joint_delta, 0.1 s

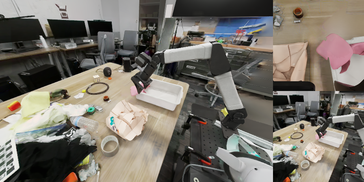R joints 3 128 113 -45 6 10, 516 18 161, 49 -8 -87, -15 -99 1, 74. Camera 307 530 541, 36 -73 -58, -89 -46 2

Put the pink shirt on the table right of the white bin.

R458473498505465434499
